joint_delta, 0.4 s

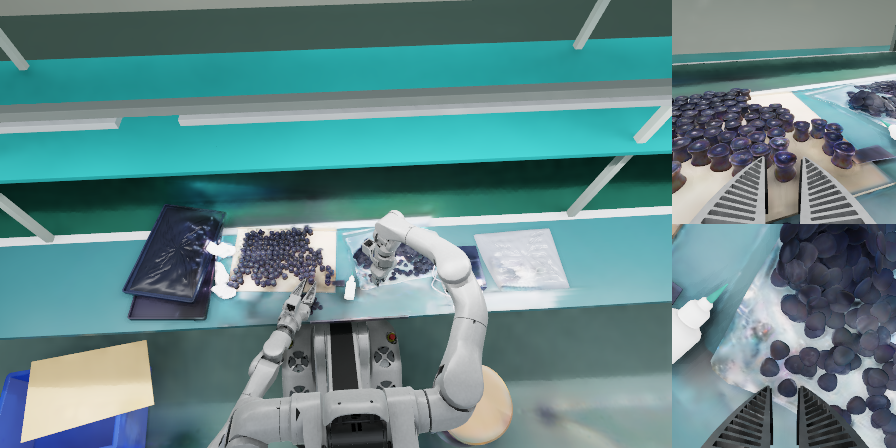R joints 8 -24 -114 -67 107 -72 -4, 520 -163 17, -4 -2 -100, 62 -78 -1, 25. L joints 110 29 13 -117 -20 14 1, 525 118 20, 87 -35 -34, -38 -93 0, 32. Camera -88 41 1421, 54 -3 -84, -6 -100 0

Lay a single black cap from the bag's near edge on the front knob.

R516516477511504507517501 L500500500500500500500501
